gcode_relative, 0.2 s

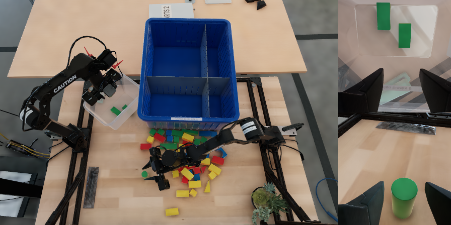R -145 131 57, -23 86 -45, 97 26 0, 42. L 202 313 175, 4 -3 -100, -77 63 -5, 39. Camera -304 22 1037, 42 0 -91, -2 -100 -1

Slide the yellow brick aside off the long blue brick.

T1 G91 G1 X0.1 Y0.5 Z10.5 A0.0 B0.0 C0.0 S43.2
T2 G91 G1 X0.0 Y0.0 Z0.0 A0.0 B0.0 C0.0 S38.6
